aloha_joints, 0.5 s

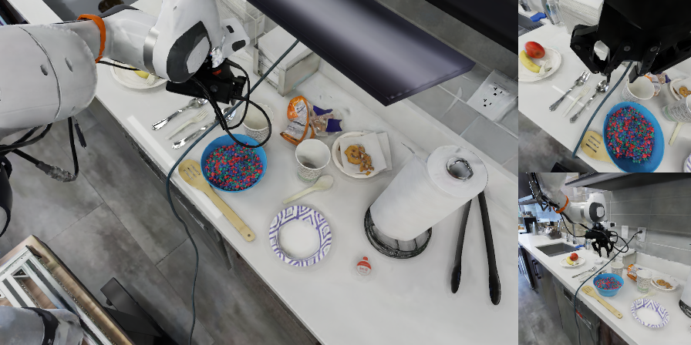R joints -11 19 19 -105 -12 131 -10, 666 66 175, 14 -3 -99, 39 -92 8, 47. Camera 302 -369 876, 34 30 -89, 66 -75 0
[-0.193, 0.340, 0.333, -1.826, -0.207, 2.287, -0.177, 0.54]

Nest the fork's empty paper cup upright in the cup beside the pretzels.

[-0.249, 0.519, 0.336, -1.547, -0.176, 2.080, -0.385, 0.55]
